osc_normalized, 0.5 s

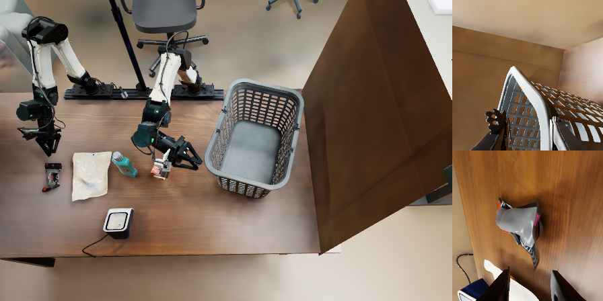R 358 -340 76, 75 1 -66, -66 1 -75, 29. L 522 306 312, 50 84 -22, 18 -35 -92, 33. Camera 919 392 1192, -45 1 -89, 0 100 1

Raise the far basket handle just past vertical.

[-0.052, 0.003, 0.223, 0.003, 0.006, 0.004, 0.28, -0.001, -0.001, -0.002, 0.000, 0.000, 0.000, 0.39]
